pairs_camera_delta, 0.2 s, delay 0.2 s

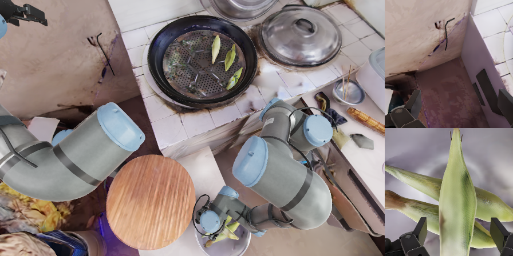R 146 510 986, 26 49 83, 53 -79 31, 75. L -542 -356 649, -4 -15 99, 100 -3 3, 88. Camera 1221, 0 -37 -93

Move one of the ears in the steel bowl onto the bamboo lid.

R: position x=+2 y=+6 z=+8 rotation rx=-0.2 ry=+0.0 rz=+0.1 grip=-1
